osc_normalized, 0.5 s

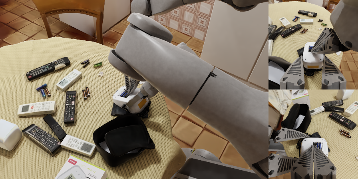R 563 -9 69, -17 43 -89, 99 8 -15, 0. L 528 -7 64, 50 5 -86, 10 -99 0, 92. Camera 90 507 865, 44 -50 -75, -75 -66 0

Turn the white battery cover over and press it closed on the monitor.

[0.029, -0.104, 0.092, -0.059, 0.025, -0.515, 0.40, -0.004, 0.001, 0.002, 0.000, 0.000, 0.000, 0.12]
